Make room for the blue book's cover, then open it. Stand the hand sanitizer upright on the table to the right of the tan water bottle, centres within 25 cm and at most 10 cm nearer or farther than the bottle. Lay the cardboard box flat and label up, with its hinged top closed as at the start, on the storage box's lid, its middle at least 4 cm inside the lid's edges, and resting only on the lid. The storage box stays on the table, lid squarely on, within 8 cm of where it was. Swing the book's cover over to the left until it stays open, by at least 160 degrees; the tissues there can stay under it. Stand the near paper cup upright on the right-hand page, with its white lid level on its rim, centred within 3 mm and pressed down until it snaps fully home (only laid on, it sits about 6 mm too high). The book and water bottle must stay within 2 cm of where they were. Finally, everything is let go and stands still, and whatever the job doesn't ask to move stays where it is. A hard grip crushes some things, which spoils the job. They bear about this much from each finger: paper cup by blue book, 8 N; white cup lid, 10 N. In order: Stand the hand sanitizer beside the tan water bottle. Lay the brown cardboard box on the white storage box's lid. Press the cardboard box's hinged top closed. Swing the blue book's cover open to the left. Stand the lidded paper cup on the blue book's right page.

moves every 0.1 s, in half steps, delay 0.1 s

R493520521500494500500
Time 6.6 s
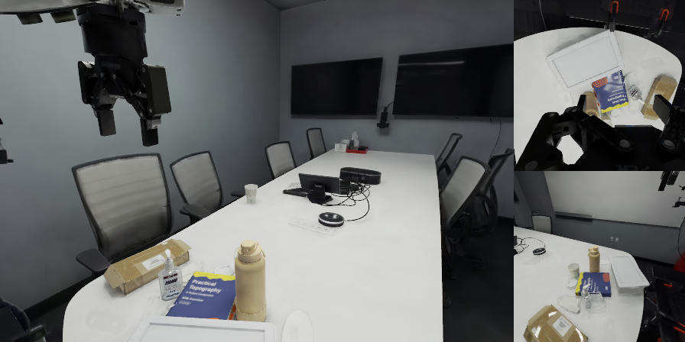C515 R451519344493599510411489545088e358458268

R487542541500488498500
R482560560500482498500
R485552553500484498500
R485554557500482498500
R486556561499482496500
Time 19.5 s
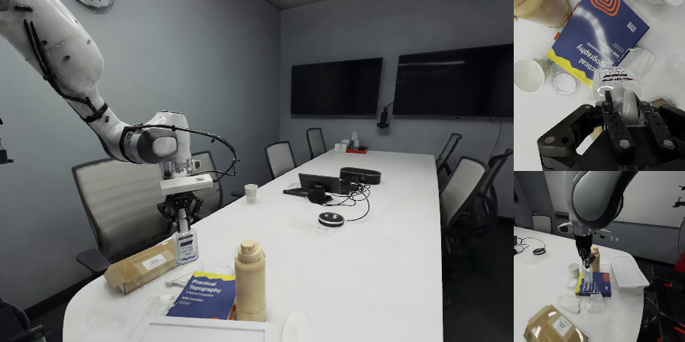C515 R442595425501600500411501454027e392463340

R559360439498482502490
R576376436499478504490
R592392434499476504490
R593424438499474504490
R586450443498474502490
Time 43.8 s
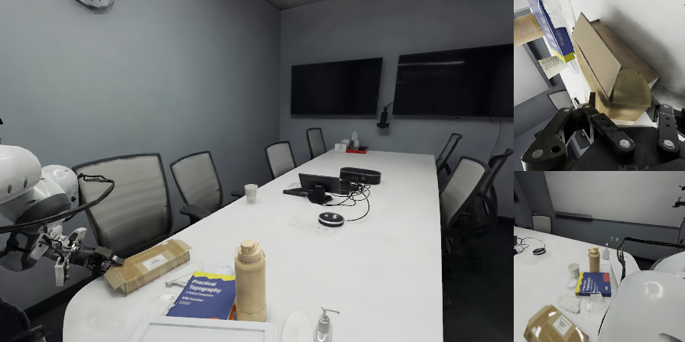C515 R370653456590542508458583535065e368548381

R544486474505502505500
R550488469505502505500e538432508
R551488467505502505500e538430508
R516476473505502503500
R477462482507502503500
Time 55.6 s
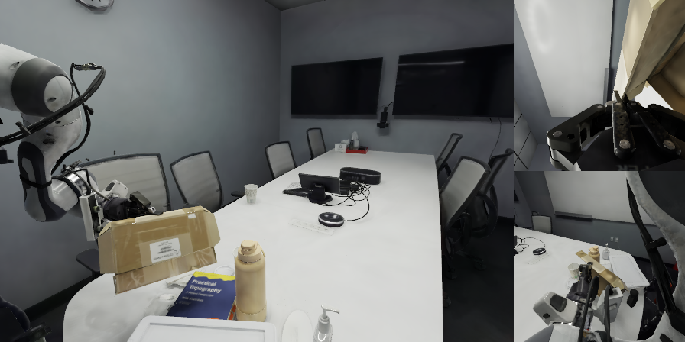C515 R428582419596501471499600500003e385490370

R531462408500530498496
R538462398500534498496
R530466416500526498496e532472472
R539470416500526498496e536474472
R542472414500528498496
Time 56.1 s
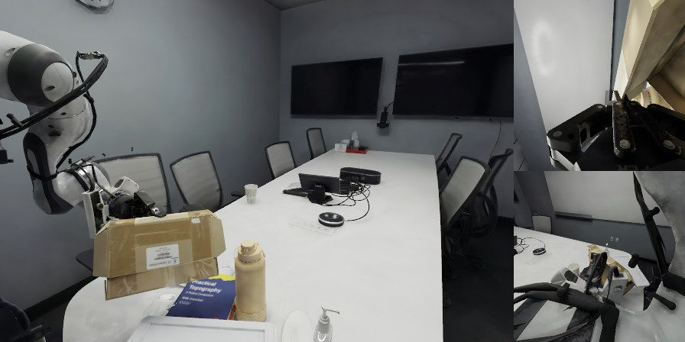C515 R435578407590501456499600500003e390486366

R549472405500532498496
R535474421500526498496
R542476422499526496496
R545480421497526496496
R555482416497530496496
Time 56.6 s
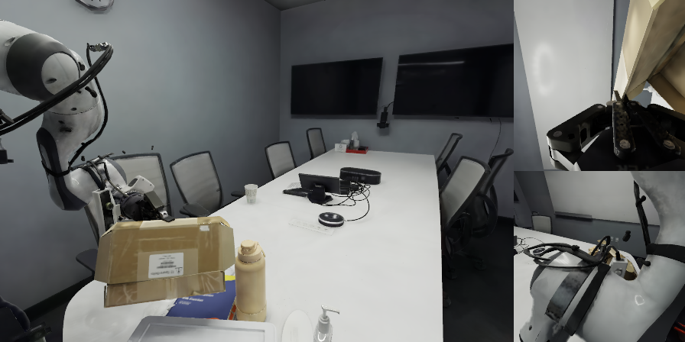C515 R444576396582501443499600501003e397484362

R543484428498526498496
R546486427500526498496
R549488429500528498496
R556488424500530500496
R542492438500526500496
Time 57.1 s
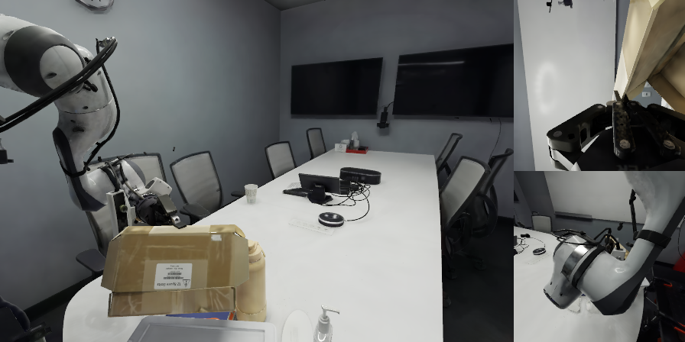C515 R455575384573499432501600500003e402483359

R547498439500528502496
R548504439502528502496
R554508436501532504496
R542526448501524504497
R525544465501518504497
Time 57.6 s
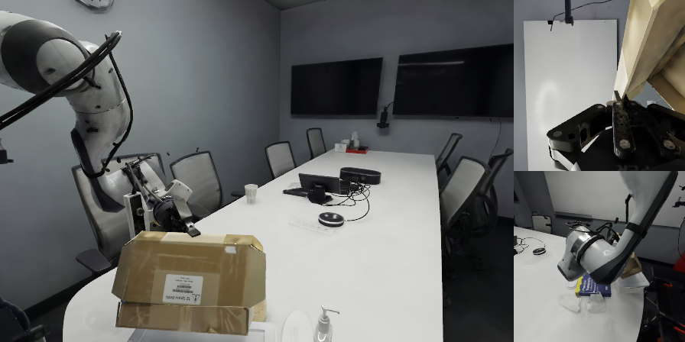C515 R465574375563499423502600500003e407483357

R506560477499510504496
R493568481499506504496e527544516
R487566472498506502496e524538512
R490562463
R491558461
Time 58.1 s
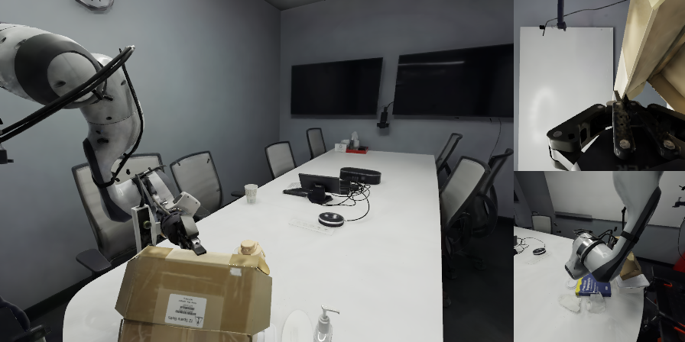C515 R468583369559499419500600499003e412488358

R494552463
R493542469
R493538473
R494532477
R494530479
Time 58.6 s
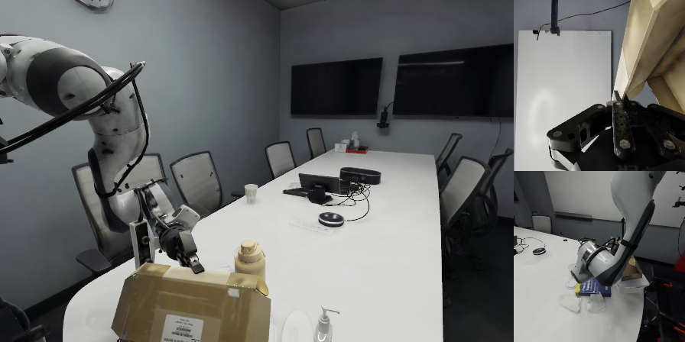C515 R468591364558499418500600499003e414492359

R497524482
R497522482
R497522482
R499524482
R499526480
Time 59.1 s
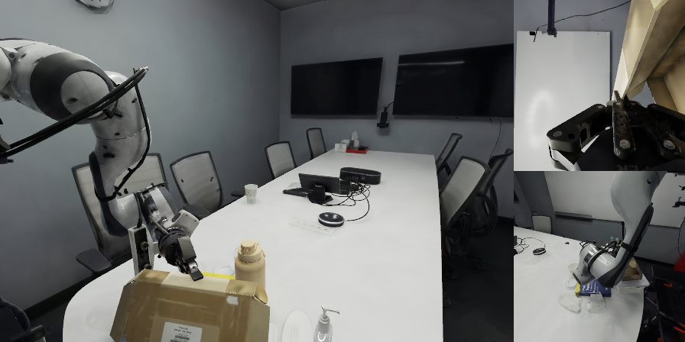C515 R467593363557500418500600499003e415494359

R499522482
R498518486
R498512488
R500508490
R500508490
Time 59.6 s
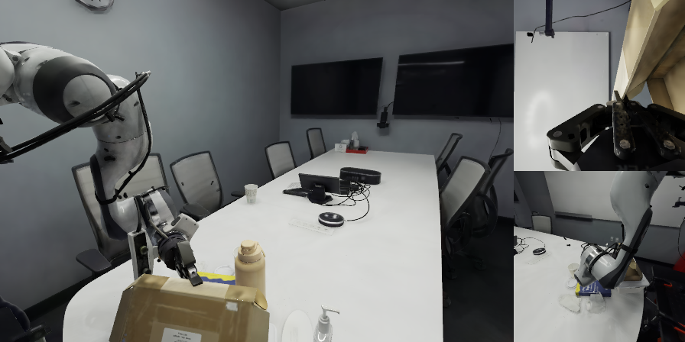C515 R467596362557500418500600500003e416495359

R500508490
R500506490
R499504492
R499502494
hold
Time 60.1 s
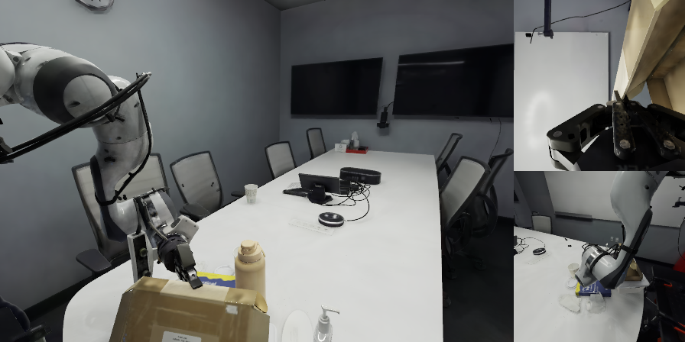C515 R467597361557500418500600500003e416495359

hold
hold
hold
R500498500500500500527
R500498500500500500527
R500498500500500500525
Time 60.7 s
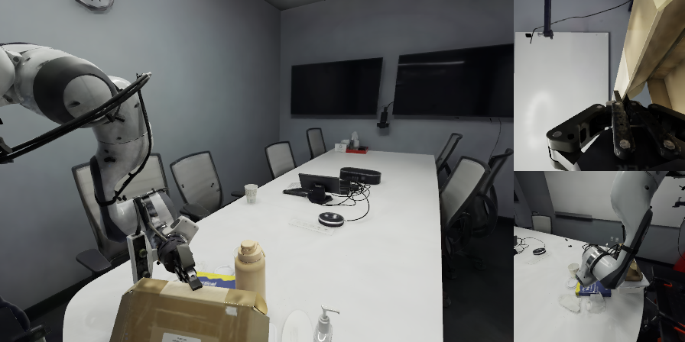C515 R467597361557500418500600500009e416495359

R500498500500500500515
R500498500500500500505
hold
hold
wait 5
R498510490514500498516
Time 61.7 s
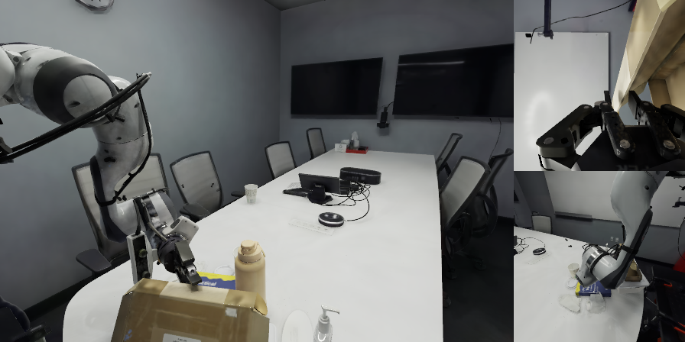C515 R467597361557500418500600500029e416495359

R499520480526500498516
R497530470536500498530
R496530462540500497521
R493530473548502498529
R491528485555504499522
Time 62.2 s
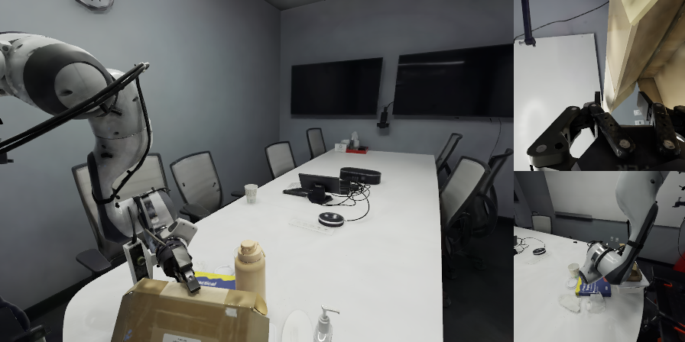C515 R468602357557512419502599516057e417491355

R493528505561506500526
R493526521567508499515
R495524529569510500513
R493522532569514502505
R491520532568516507500
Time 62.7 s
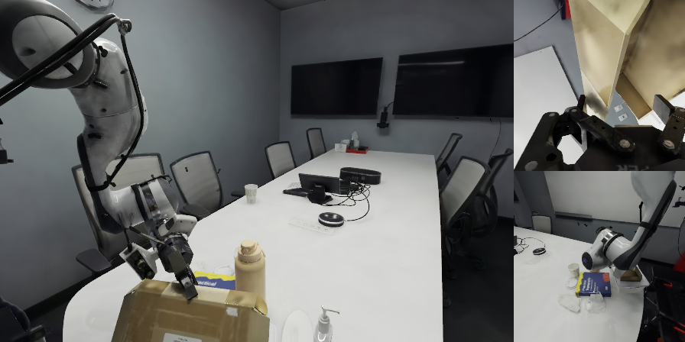C515 R468609360554542427504585552088e418480345

R489518530568518509500
R487524533567520515500
R486528535566520517500
R485540533560520520500
R485550533555518523500
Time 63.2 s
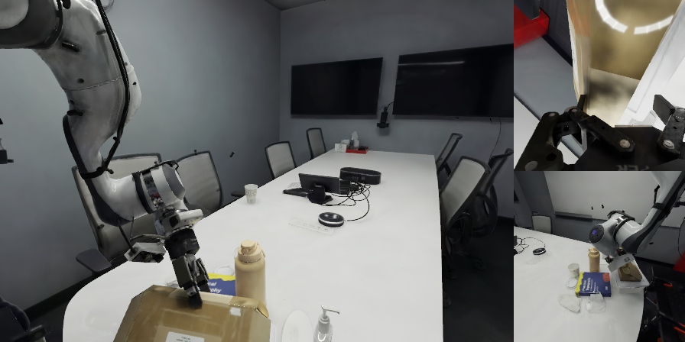C515 R469615367543573447506556583087e417471333

R484554525542514519500
R483554521533512515500
R485554519522508508500
R487556518515504506500
R492546515509500503500
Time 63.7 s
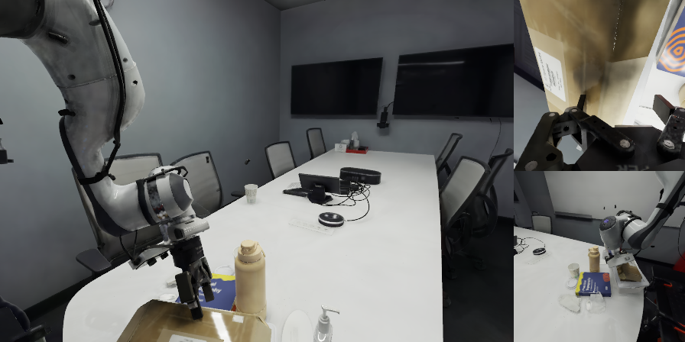C515 R468622370532587464509535593087e420471327

R496534513
R500522510
R500522510e522518498
R500494510e504500489
R500466510
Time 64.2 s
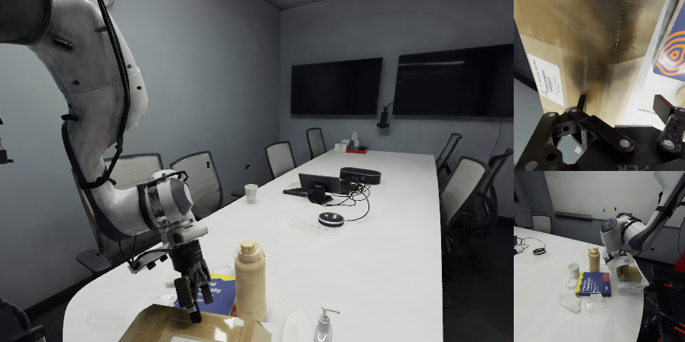C515 R467624371532588465509534594088e421471327

R499426520
R498388527
R497356533
R497338533
R493378517494498499500
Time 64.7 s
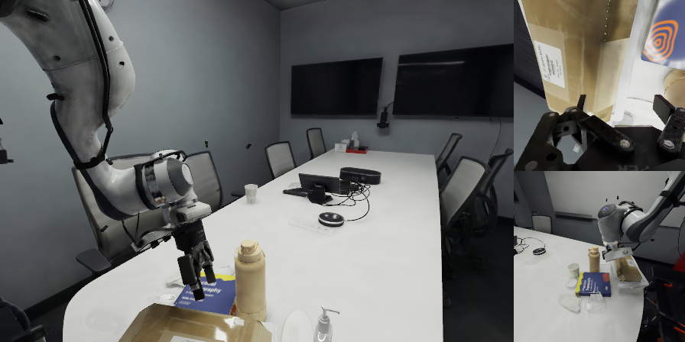C515 R469611377531590469509530595088e416466323

R492424501494498501500
R490470490494498503500
R489496486493500505500
R490504488495500505500
R491502493495500505500
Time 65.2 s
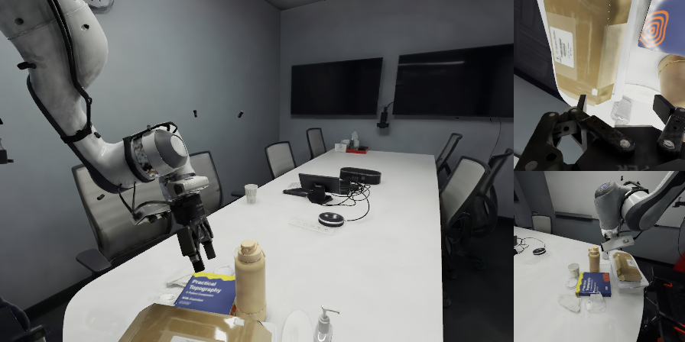C515 R469598379533589468509531595088e406460321

R491500497497500505500
R494500501
hold
hold
R505500503
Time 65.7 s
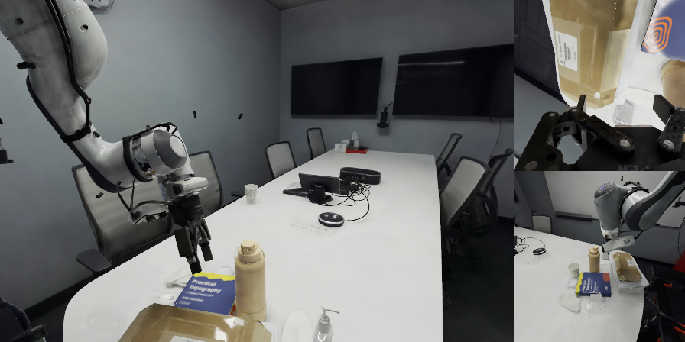C515 R467599378531589467509532594088e406460321

R505500503
R505500503
R503500504
hold
hold
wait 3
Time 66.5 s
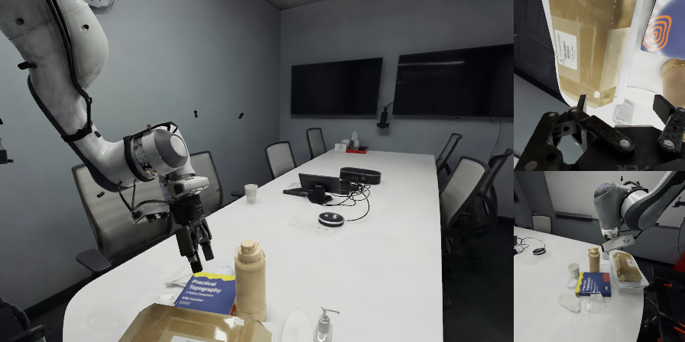C515 R468598378531589467509532594088e406460321

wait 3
R499500504502504500500e503502504
R499504518506518501500e510508510
R497510541512538500500e520518523
R495518566518560501500e531530539
R491528589520580501500e540542558
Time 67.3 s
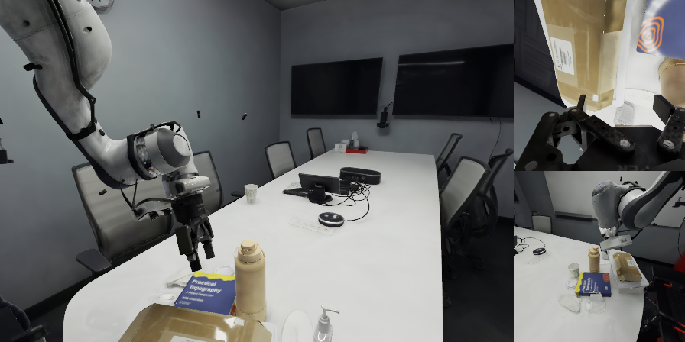C515 R467599381526591467518529594088e408461323

R485538606521596503500e545556575
R482548621518608501500e544568592
R478556632514616502500e538578603
R473558638508618501500e527584613
R469558639502614500500e514588617
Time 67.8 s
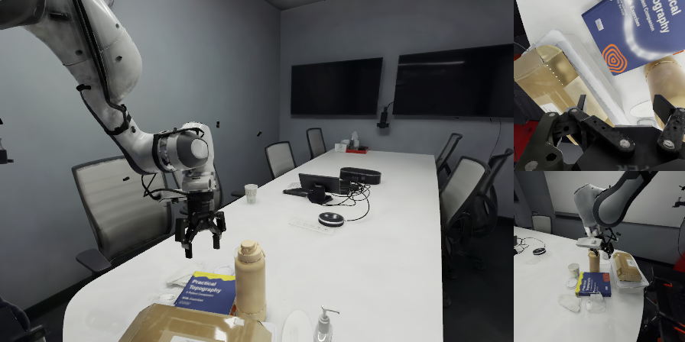C515 R461604400503595470569520570088e413470334

R467554638498608498500e501588613
R467546631495596497500e489584605
R473538616495584495500e483576592
R483528594493566493500e482562572
R497516565495548493500e484546551
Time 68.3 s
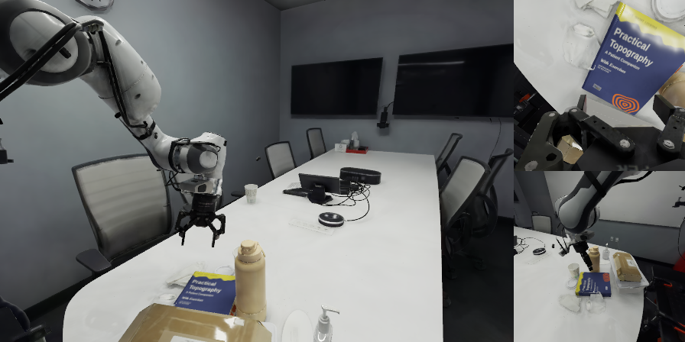C515 R451612422484595475595522522088e413482351

R511508539495530493500e491530532
R519502517497518492500
R523498506497512492500
R522496500497510494500
R520496499497508494500
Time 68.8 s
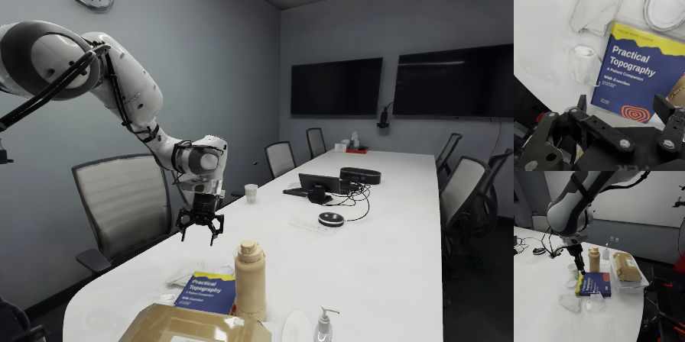C515 R448615430480595476597522505088e412487357

R518496499497508494500
R514498500499506494500
R508498501
hold
hold
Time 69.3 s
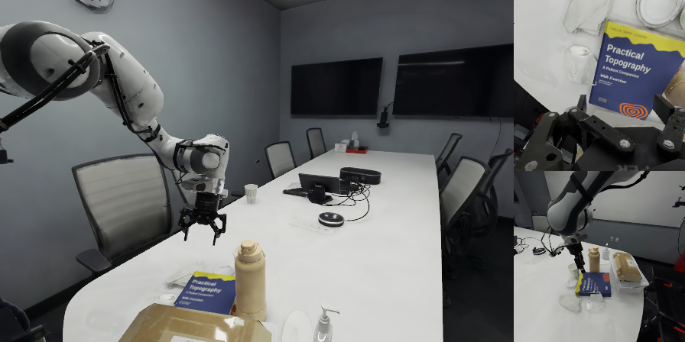C515 R451615430481595476598520501088e411487357

hold
hold
hold
R522522500
R544542499504500501500
R544544499
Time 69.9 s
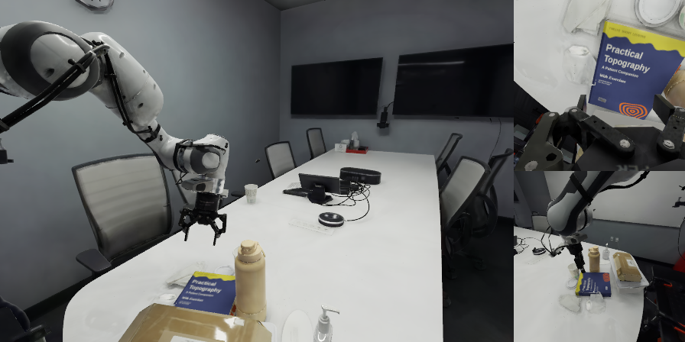C515 R451615429482595475598519501088e412488358

R557558501508498501500
R563566503508496501500
R554554507508496501500
R558558508509496503500
R564562509511496502500
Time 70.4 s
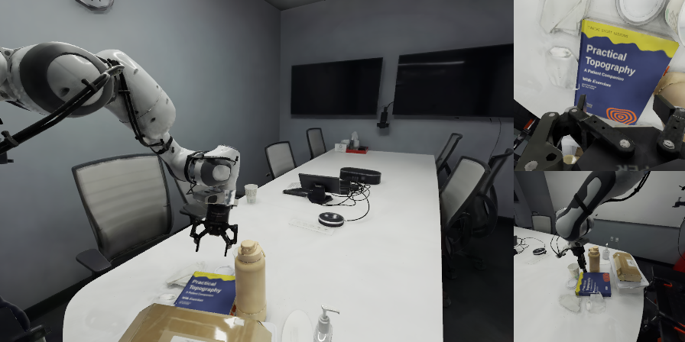C515 R461624428482596477598519500088e416495359

R554550509511496502500
R558560508511496502500
R558566508511496502500
R548556510510496500500
R539568512508496501500
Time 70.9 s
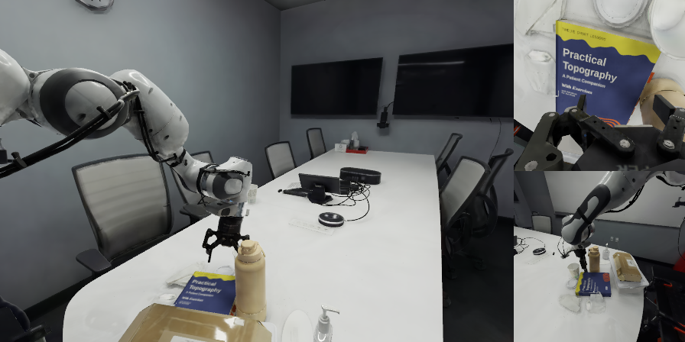C515 R470633427481596480598519500088e421504360

R530574511506496501500
R522562512506496501500
R518564513506496501500
R514558512506496501500
R514546512506498501500
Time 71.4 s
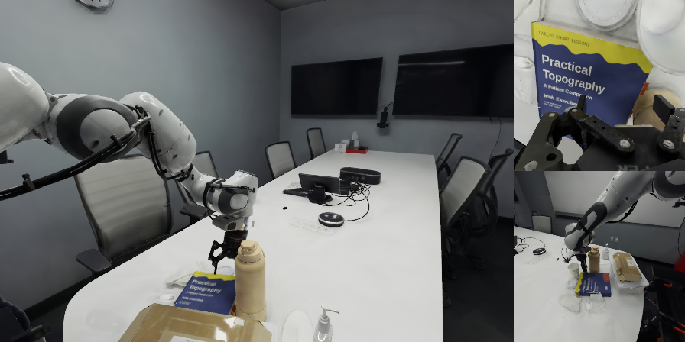C515 R473644427481596480598519501088e424513361

R512542510506498501500
R512538510506498501500
R510534509506496501500
R510526509506496501500
R510524509506496501500
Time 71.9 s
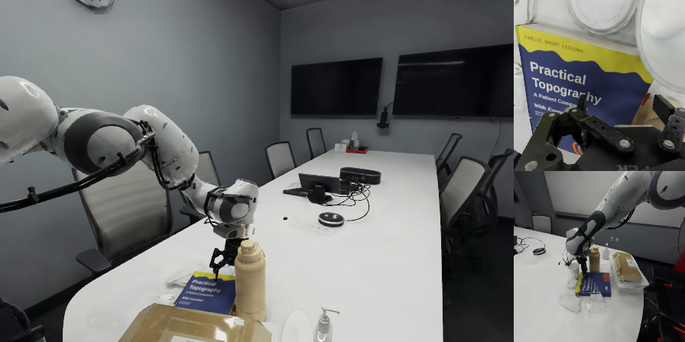C515 R474651427481596481598519501088e425519362

R508522509506498501500
R508524509506498499500
R508526509506498499500
R507526507
R507520507
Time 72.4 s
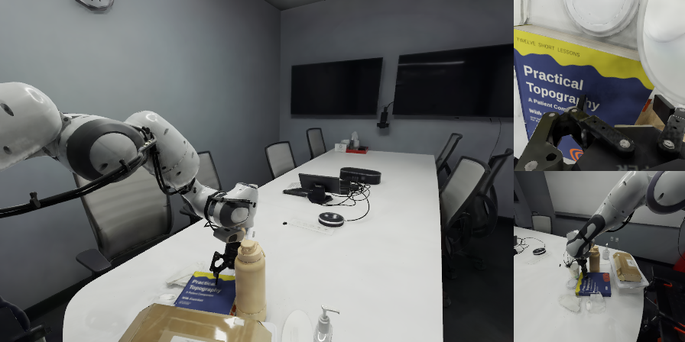C515 R474654427481596481598519501088e425521362

R507514507
R508508509
R508506509
R507504507
R507506507
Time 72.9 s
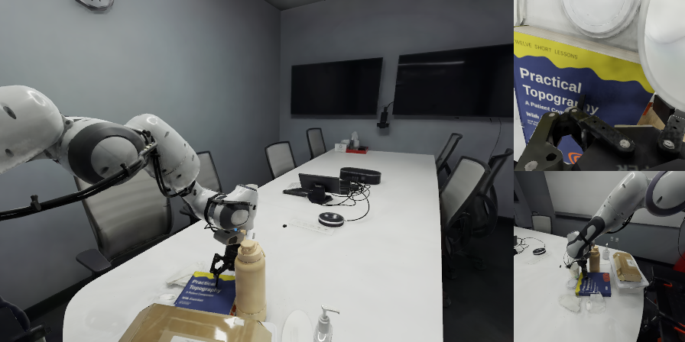C515 R474656427481596481598519501088e425522363

R505506505
R505504503
hold
hold
hold
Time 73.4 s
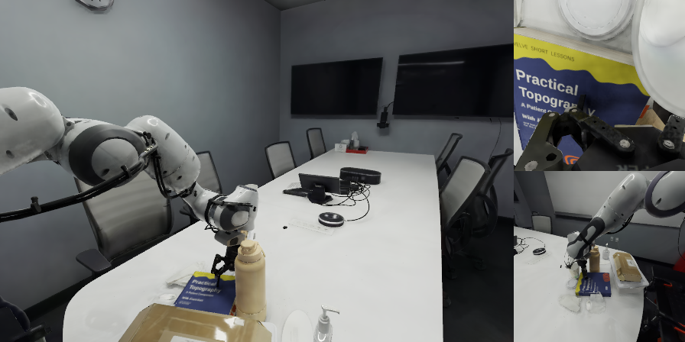C515 R475656428482597483598519502088e425523362

hold
R496500501
R496500501
R496500501
hold
hold
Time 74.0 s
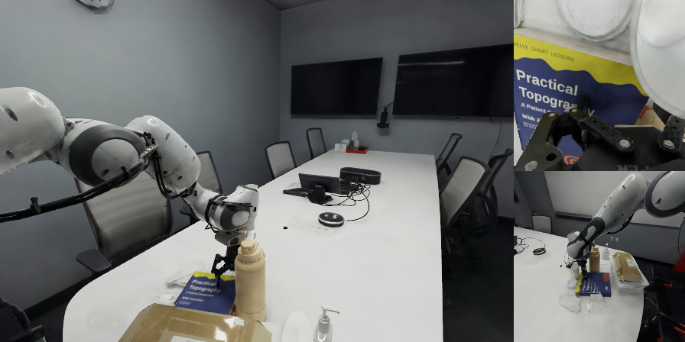C515 R475656428482597483598519502088e425523362

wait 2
R494500499
R488500502
R482500503
R486500500
R489498498
R493498495
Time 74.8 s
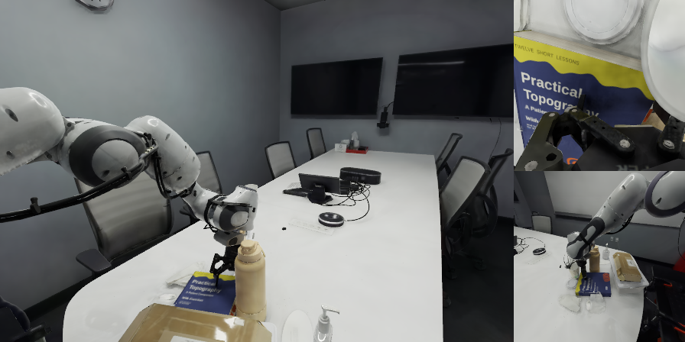C515 R473657429481597484598520503088e425523362

R495496495
R495496495
R495496497
R495496497
R495494497
R497494496
R497494496
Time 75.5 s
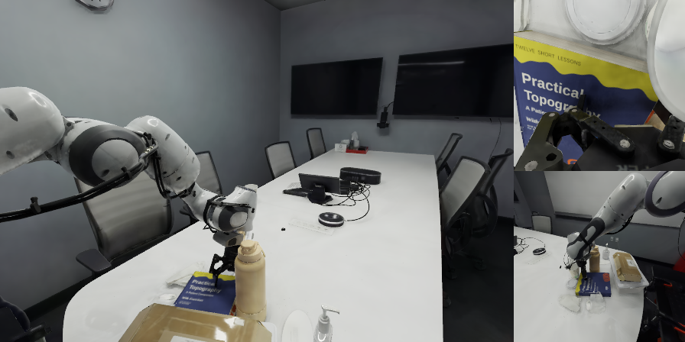C515 R472657429481597484598520503088e425523362

R501494496
R497492496
R492488499
R490482500498500500500
R490478500
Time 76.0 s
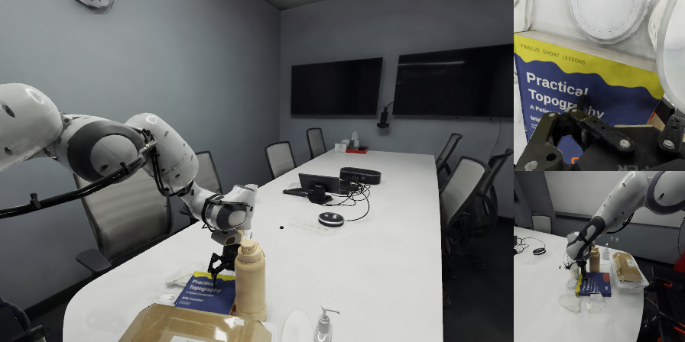C515 R472656429481597483598519502088e425521363

R488470502499498504500
R486462502
R482454503499500506500
R478446502499500508500
R472434503500500510500
